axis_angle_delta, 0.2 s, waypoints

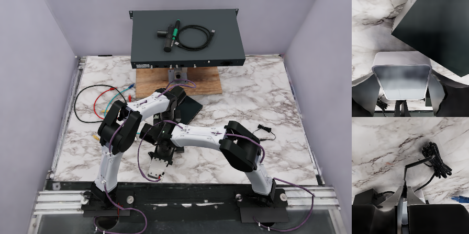R 194 81 30, -4 15 -99, 26 96 13, 7. L 297 69 14, 6 1 -100, 0 -100 -1, 70. Camera -156 40 965, 49 -1 -87, -2 -100 0

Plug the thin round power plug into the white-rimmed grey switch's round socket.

right position: 0.7 -1.1 -1.0; rotation: -0.90 -0.37 -0.23 2.0; gripper: 0.0
left position: -0.5 -0.1 -0.1; rotation: -0.16 0.99 0.02 1.8; gripper: 5.9
